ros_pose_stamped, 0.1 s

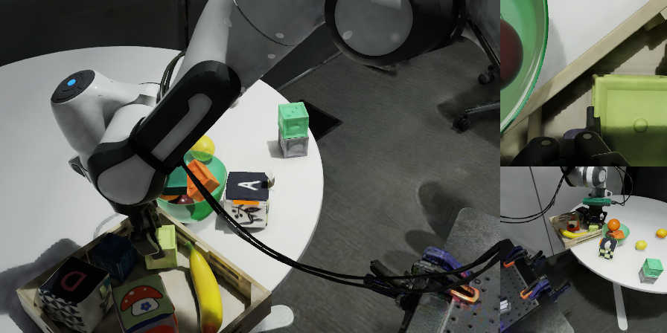R 631 41 50, -18 -15 -97, -61 79 -1, 51. Camera 149 545 830, 38 -64 -66, -86 -51 0
pose: {position: {x: 0.6310, y: 0.0409, z: 0.0502}, orientation: {x: 0.320, y: -0.940, z: 0.044, w: 0.111}}
gripper: {position: 0.0509}

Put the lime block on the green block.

pose: {position: {x: 0.6201, y: 0.0401, z: 0.1037}, orientation: {x: 0.319, y: -0.940, z: 0.043, w: 0.113}}
gripper: {position: 0.0118}
